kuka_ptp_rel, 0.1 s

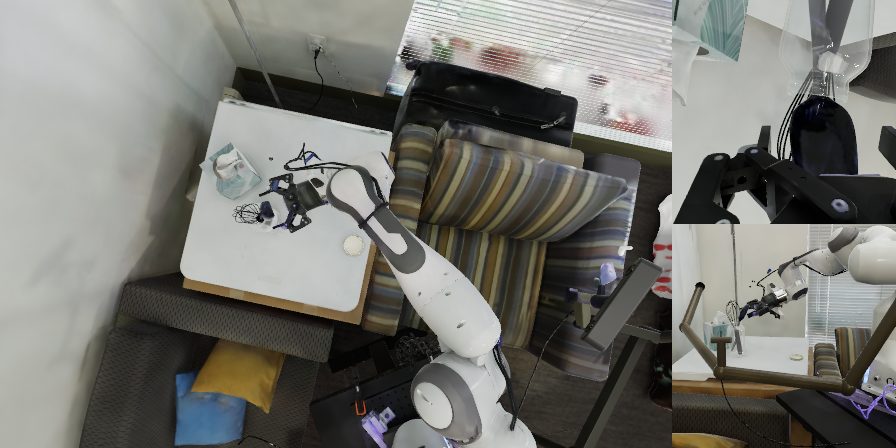R joints -31 75 44 -62 30 114 -124, 763 148 203, 5 93 -36, -99 0 -15, 88. Camera 618 5 1056, 5 -2 -100, -36 -93 0

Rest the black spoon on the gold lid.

PTP_REL {A1 -0.08, A2 -0.07, A3 -0.02, A4 -0.18, A5 0.05, A6 0.14, A7 -0.06}
GRIP(87.6)
